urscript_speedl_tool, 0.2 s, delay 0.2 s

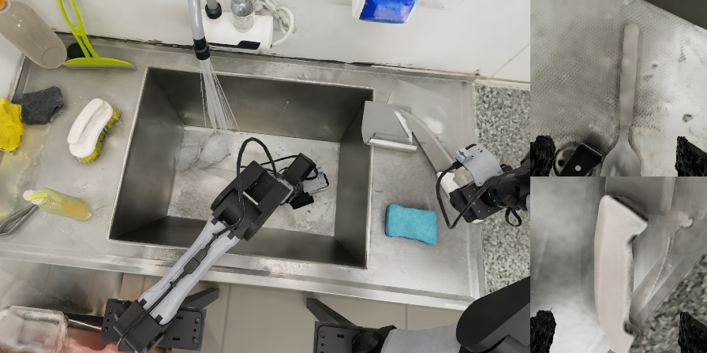R 433 705 145, 8 99 15, 88 -14 46, 76. L 119 1068 243, 37 91 19, 33 6 -94, 75. Camera 1153, 0 97 25, 100 0 0

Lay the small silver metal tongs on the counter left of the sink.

speedl(in_tool([0.000, 0.000, 0.000, 0.00, 0.00, 0.00]), a=5) # right
rq_move(49) # right
speedl(in_tool([-0.009, 0.003, 0.001, 0.01, -0.01, 0.02]), a=5) # left
rq_move(48) # left
